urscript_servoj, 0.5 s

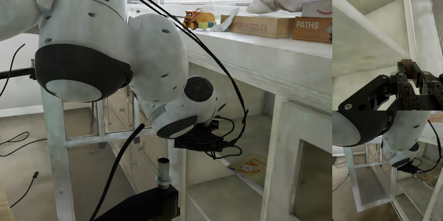R joints -54 77 52 -106 -31 180 -56, 715 67 64, 52 56 -64, -73 69 2, 16. Camera 78 -636 470, 55 76 -33, 81 -58 0
servoj([-0.9423, 1.3510, 0.9060, -1.8502, -0.5343, 3.1413, -0.9763])
rq_move(209)

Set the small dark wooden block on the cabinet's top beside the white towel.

servoj([-1.2628, 1.1525, 1.0502, -2.2075, -0.5833, 3.0437, -0.9980])
rq_move(254)
